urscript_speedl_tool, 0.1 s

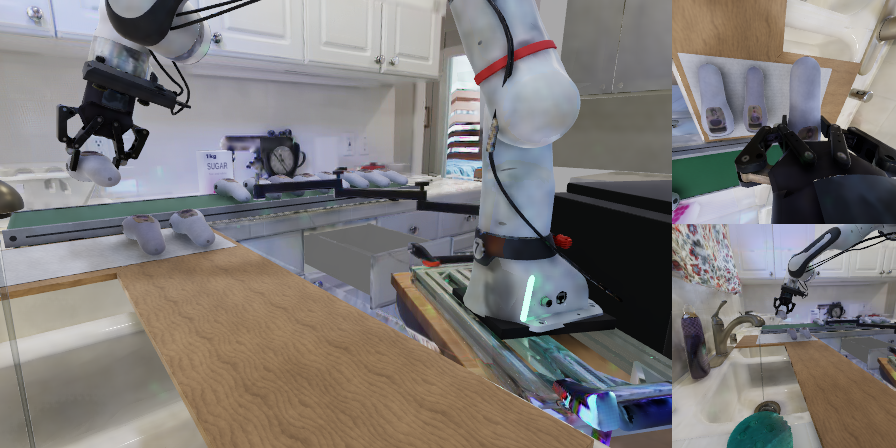R -430 64 710, -31 95 -7, -71 -28 -64, 59. Camera 237, 0 22 97, 100 0 0

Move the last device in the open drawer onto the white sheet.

speedl(in_tool([0.009, -0.031, 0.146, 0.00, -0.09, 0.20]), a=5)
rq_move(200)
